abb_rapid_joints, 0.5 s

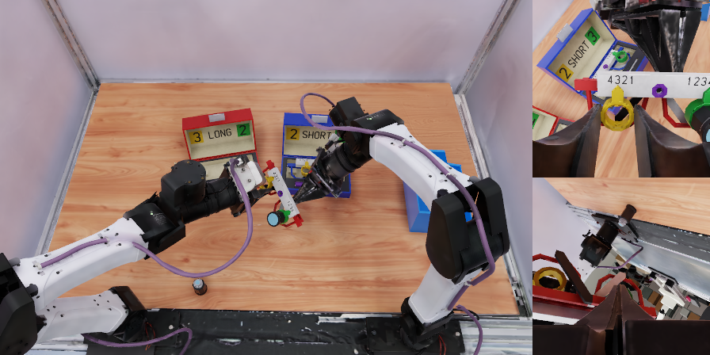R joints 24 98 79 -60 -45 56, 235 -48 186, -17 69 -71, -50 -67 -54, 0. L joints -45 63 37 13 13 20, 250 21 221, 51 -83 -21, -85 -45 -29, 29. Camera -184 -10 942, 53 3 -85, 3 -100 -2
T_ROB_R: MoveAbsJ [24.1,97.8,79.0,-60.5,-44.9,56.1], vmax, fine, tool0;
T_ROB_R: g_MoveTo 0.0;
T_ROB_L: MoveAbsJ [-45.3,63.5,37.5,13.1,13.4,20.4], vmax, fine, tool0;
T_ROB_L: g_MoveTo 28.9;

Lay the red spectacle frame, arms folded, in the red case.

T_ROB_R: MoveAbsJ [22.3,98.8,80.2,-62.0,-47.7,53.0], vmax, fine, tool0;
T_ROB_L: MoveAbsJ [-45.4,63.5,37.3,13.2,13.6,20.2], vmax, fine, tool0;
T_ROB_L: g_MoveTo 17.9;
